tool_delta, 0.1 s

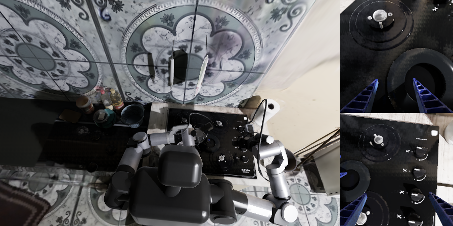R 451 1021 419, -5 82 58, 100 0 8, 103. L 264 1140 494, 58 74 33, 50 0 -87, 62. Camera 1267, 1 86 51, 100 -1 0

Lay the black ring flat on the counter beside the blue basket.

R500500500500500500500 L496499504500500500499
